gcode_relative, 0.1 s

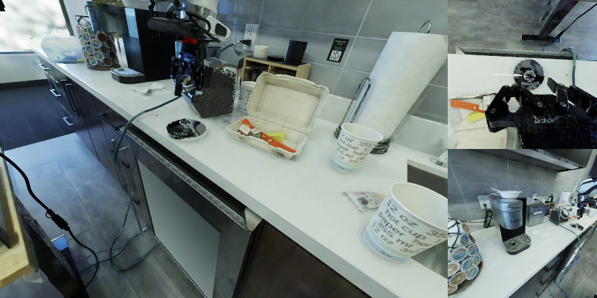R 539 -249 113, -22 0 -98, -6 100 1, 71. Camera 213 -678 300, 64 52 -56, 67 -73 9

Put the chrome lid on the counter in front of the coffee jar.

G91 G1 X0.6 Y-0.2 Z-0.7 A0.0 B0.0 C0.0 S71.6
